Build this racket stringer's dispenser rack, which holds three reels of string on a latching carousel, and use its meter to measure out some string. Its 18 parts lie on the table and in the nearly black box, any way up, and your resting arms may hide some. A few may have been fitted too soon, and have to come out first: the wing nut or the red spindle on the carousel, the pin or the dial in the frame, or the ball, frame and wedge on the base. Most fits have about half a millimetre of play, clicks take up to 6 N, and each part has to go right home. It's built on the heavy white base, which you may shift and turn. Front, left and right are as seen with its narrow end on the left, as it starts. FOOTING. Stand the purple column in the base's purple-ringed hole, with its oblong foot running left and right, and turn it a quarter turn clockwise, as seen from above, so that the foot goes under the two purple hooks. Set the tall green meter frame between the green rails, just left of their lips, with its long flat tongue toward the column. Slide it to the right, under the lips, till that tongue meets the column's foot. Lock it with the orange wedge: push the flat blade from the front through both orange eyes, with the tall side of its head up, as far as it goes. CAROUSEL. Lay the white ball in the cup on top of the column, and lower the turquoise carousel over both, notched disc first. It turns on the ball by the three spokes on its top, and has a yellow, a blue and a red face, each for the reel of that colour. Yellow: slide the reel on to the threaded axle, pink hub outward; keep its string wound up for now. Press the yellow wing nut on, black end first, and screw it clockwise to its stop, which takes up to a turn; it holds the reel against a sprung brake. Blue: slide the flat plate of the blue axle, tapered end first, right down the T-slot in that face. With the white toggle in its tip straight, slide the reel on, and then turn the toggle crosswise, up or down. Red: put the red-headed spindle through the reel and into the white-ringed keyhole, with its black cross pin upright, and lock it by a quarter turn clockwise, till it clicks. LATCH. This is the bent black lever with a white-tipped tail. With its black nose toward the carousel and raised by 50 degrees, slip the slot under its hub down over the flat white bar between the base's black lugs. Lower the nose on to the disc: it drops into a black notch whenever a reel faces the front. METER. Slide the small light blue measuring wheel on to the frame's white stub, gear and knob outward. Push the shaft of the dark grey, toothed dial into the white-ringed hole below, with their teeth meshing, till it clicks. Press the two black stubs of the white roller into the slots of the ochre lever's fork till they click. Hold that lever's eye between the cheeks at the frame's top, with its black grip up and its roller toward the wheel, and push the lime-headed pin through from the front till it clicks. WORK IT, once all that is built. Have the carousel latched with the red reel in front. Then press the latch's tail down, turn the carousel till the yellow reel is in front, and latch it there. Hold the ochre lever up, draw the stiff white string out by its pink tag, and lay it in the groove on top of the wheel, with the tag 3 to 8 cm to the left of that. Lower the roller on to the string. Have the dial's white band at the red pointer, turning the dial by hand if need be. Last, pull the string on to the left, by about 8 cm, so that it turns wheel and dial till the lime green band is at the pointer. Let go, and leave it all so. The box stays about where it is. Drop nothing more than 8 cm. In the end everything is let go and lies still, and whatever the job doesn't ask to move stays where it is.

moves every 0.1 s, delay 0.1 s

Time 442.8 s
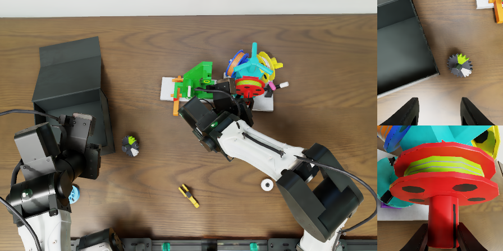C570 R537696339556546569572432488023 L441677301509582557599500484034

R502496499492495503490
R502496501493496504490
R502496502495497504490
R502497501496498504490
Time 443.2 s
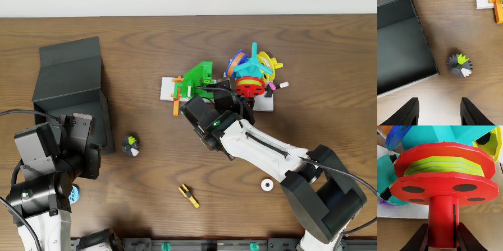C570 R538696339554549568572431492023 L441677301509582557599500484034

R501497501497498504490
R501497501497498504490
R501497501497499504490
R501498501498499504490
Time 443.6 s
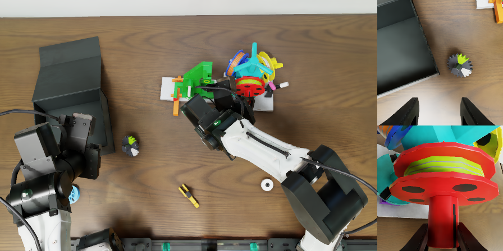C570 R538695339554550568572431493023 L441677301509582557599500484034

R501498501498499503490
hold
hold
hold
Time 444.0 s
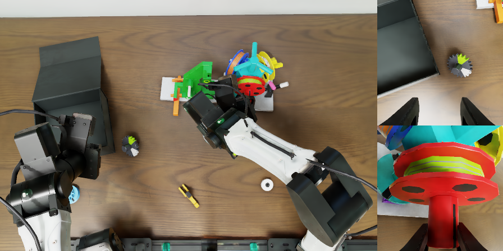C570 R538695339552553567574433496023 L441677301509582557599500484034

hold
hold
R501500501501501508490
R502500502502501515490
R501501501502501521490
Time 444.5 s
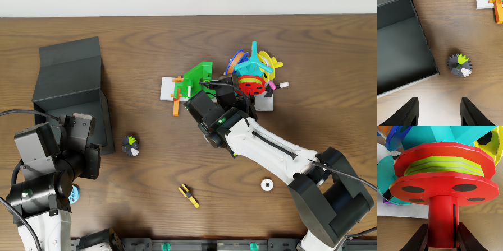C570 R538695340551554567575434496023 L441677301509582557599500484034

R501502501503501524490
R500502501503502525490
R500502501504502525490
R500502501504502525490
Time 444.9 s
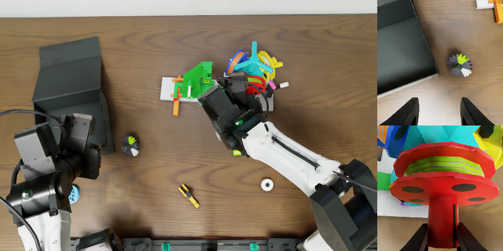C570 R538695340534564569590457496023 L441677301509582557599500484034

R500502501504502526490
R500502501503502526490
R500501501503503526490
R500501500503503526490
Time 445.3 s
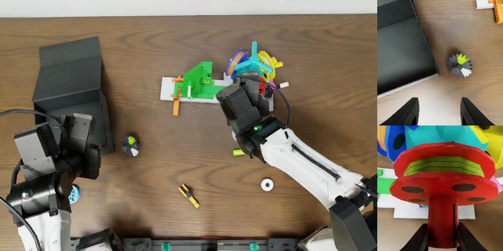C570 R537695340516569571598482495023 L441677301509582557599500484034

R500501501504503526490
R500501500503503526490
R500501500503503526490
R500501500503503526490
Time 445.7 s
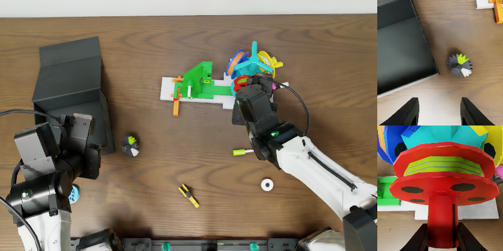C570 R537695340500569572600506494023 L441677301509582557599500484034

R500501500503503526490
R500500500502503526490
R500500500502502526490
R500500500502502527490
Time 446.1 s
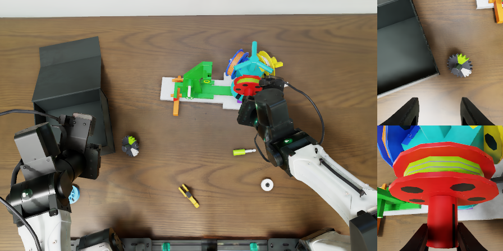C570 R537695340482564575594533495023 L441677301509582557599500484034

R500500500501502527490
R500505500499503526490
R500509500498503524490
R500511500497503518490
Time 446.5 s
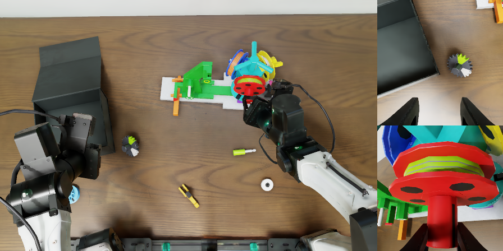C570 R536695340464553577580560496023 L441677301509582557599500484034

R501512499497502518490
R501513500497503520490
R501506500498502516490
R501499500498503510490
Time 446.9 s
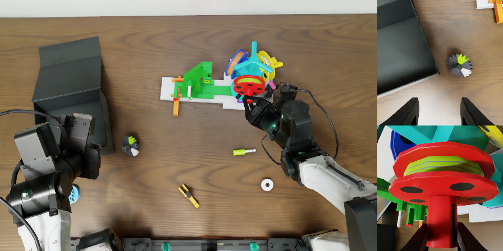C570 R536695340454543578567574498023 L441677301509582557599500484034

R501500500498503506490
R501500501498503505490
R501500501498503505490
R501500501498503505490
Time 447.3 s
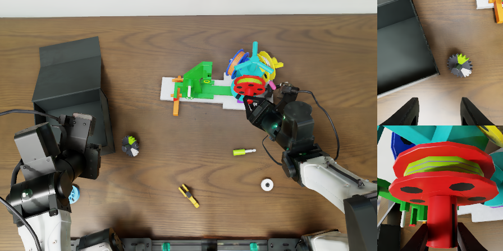C570 R536695340453542578565576498023 L441677301509582557599500484034

R501500501498503505490
R501500501498503505490
R502500501498503505490
R502500501498503505490
R500504497498501502490
R499508494497500500490
R498510492497499498490
R498510491497499498490
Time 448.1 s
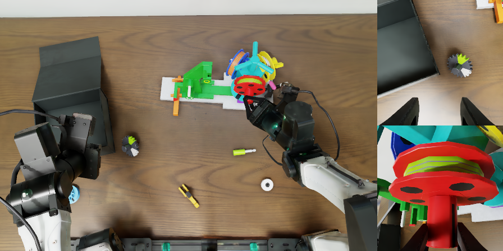C570 R536695340453542578565576498023 L441677301509582557599500484034

R498510492497499499514
R498509492497499500514
R498509493497500500512
R498510492497500500500
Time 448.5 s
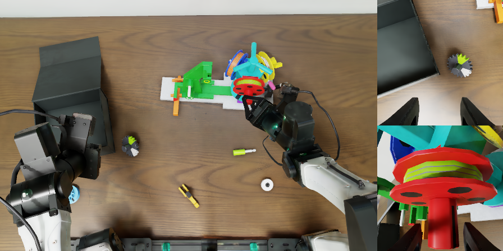C570 R536695340453542577566575499035 L441677301509582557599500484034

R498510493497500500500
R499507495
R499498501500501501500
R501491506502502502500
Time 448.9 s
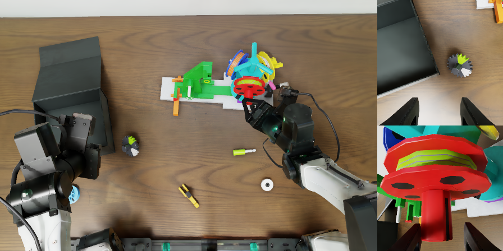C570 R536697338453544577566575497035 L441677301509582557599500484034

R501492506502502502500
R501492506
R501493506
R501493506
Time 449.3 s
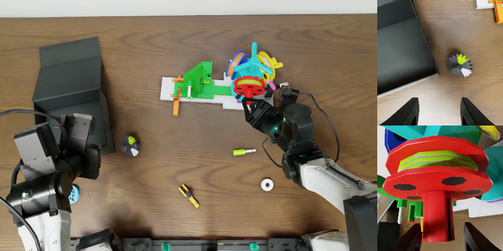C570 R536696338453543577565576497035 L441677301509582557599500484034

R501493506
R501493505
R501493505
R501494505
R501494505
R500495504
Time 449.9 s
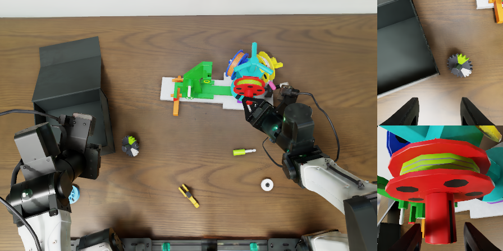C570 R536696339453542577564577497035 L441677301509582557599500484034

R500498502
hold
hold
hold
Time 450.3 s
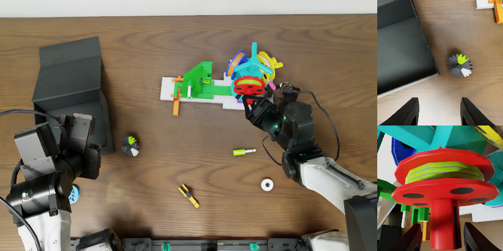C570 R536695340453542578564577498035 L441677301509582557599500484034

R505505487497500499500 L498505500498501501514
R511510473494500499500 L496509499496502503514
R511513469494500499500 L495511499495503503507
R519512467494499494500 L492512497494504505500
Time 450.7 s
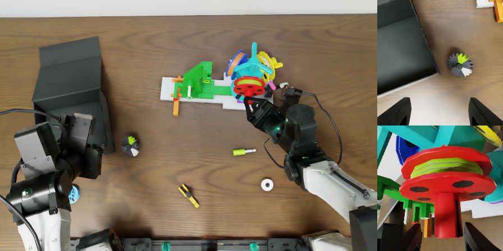C570 R537693338454542578564577497035 L441678301509582556599500484048

R525508466494499490500 L491513495494505507500
R522501472498498490500 L492511495494504507500
R522492482502497486500 L491513493493505508500
R526492486501497481500 L489516491491506510500
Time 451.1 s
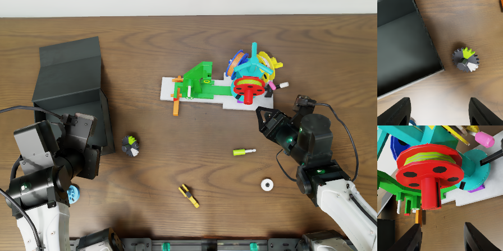C570 R545691329459548578570571492035 L439680301508585553598504479048

R524490492502497482500 L489515491492506509500
R525482492504495480500 L486518488489509511500
R529487485501494477500 L484521485487511513500
R532489479499492474500 L482523483485514515500
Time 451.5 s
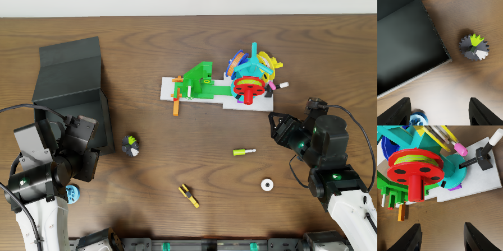C570 R554688324467556576581558492035 L436683299504589546596511472048

R532485480500489474500 L481523483484516517500
R529483480499487474500 L480524481483517516500
R526483479498484475500 L480524480482517516500
R524483478497483476500 L481521479482518515500
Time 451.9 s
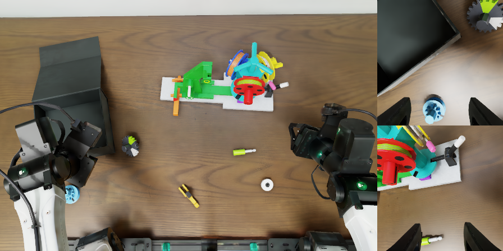C570 R565684315478568570593537494035 L431689295496594534588519457048

R524483478496482476500 L481519479481519514500
R520484479495481478500 L481517480481519513500
R517485480495481480500 L481516480481519512500
R513491483495482483500 L482514481482519512500
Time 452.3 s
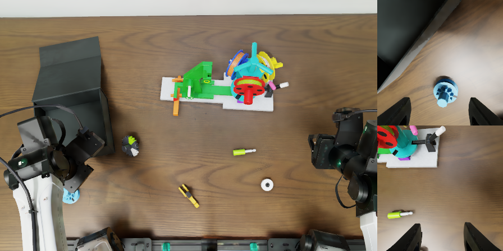C570 R574679307486577562599515504035 L426694291489598519577520439048

R511497484495483486500 L482512481482520511500
R506501490497488491500 L483513480480520509500
R502502496498491495500 L483514480479520508500
R499503499499494498500 L483516481479520507500
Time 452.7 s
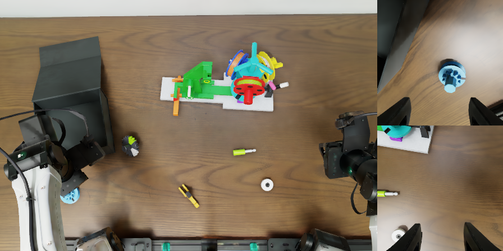C570 R578676302490581558599503514035 L422697288484598509564517425048

R499503499498496499500 L483516481480519507500
R498503499498497500500 L488513484484515505500
R498503499 L491514486488510503500
R499503499 L493515489492506502500
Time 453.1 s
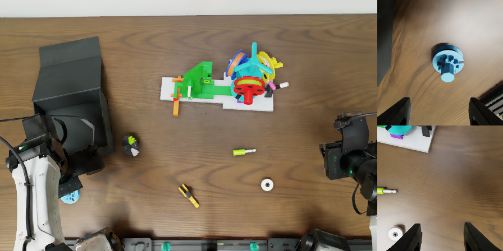C570 R578676302490581557598500518035 L418701283479597494548505413048

R499502500 L493516491494504502500
L495514492495503501500
L496513492495502501500
L496513492495502501500
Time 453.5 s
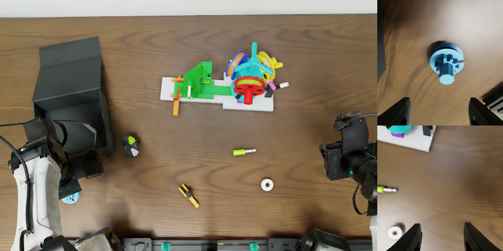C570 R578676302489581557598499520035 L416705282477597492545504411048

L496513492495501501500
L496512492495501500500
L497509493496501500500
L498506493496501500500
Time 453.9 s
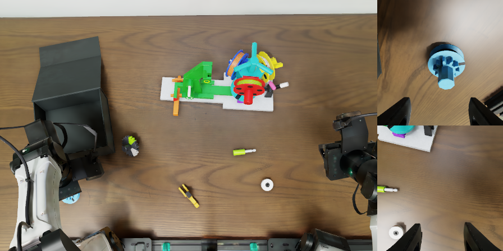C570 R577676302488581557598500520035 L415707282477597491545503411048

L499505494497501501500
L499504495497501501500
L500504494497501501500
L499504495497501501500
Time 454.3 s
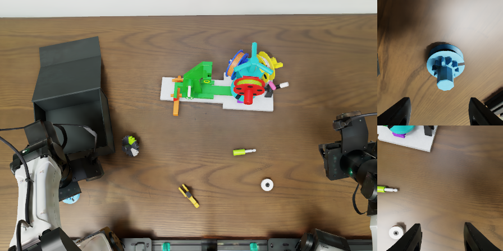C570 R577676302488581557598500520035 L415708281477597491544502410048

L499503496
L499502498
hold
hold
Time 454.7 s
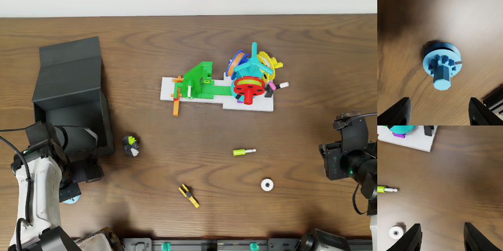C570 R577676302488581557598500520035 L415709280476597489544501410048

hold
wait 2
L499504499
L498507499500499499500
L497509498
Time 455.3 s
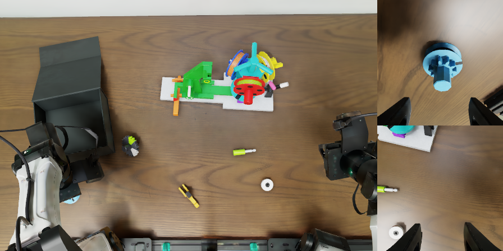C570 R577676302488581557598500520035 L414709280476596489544501410048

L498506498
L498505498
L498506498
L498508498499499499500
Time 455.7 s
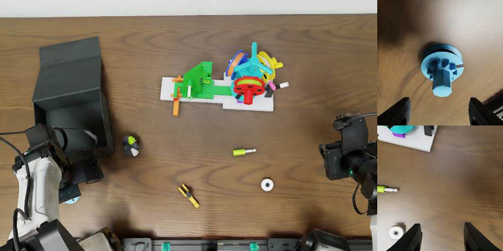C570 R577676302488581557598500520035 L413712280476596489544500410048

L499507497
L499504498
L499501499
hold
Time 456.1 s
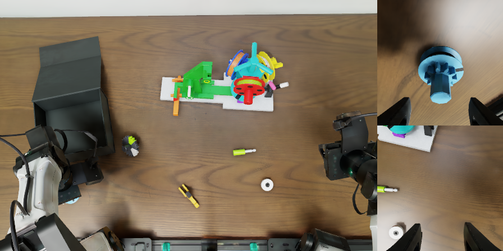C570 R577676302488581557598500520035 L413714279477596487544499410048

hold
L499505499
L498509499
L499511498
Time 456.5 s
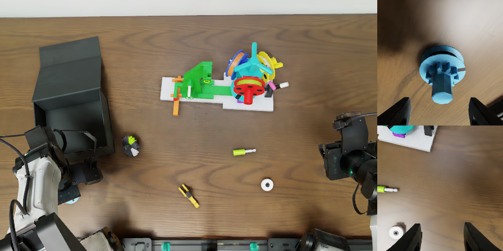C570 R577676302488581557598500520035 L413714280477596488545500411048

L500507498
L500506499
L499506499
L499508498
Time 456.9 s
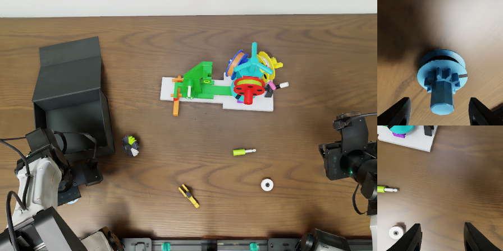C570 R577676302488581557598500520035 L412717279477596488545499411048

L499509497
L500506498
L501503499
hold
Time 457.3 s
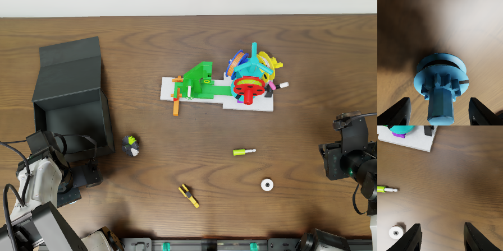C570 R577676302488581557598500520035 L411720279477596487545499411048

hold
hold
L501500500501500500460
L501500500501500500460
L500500500500500500474
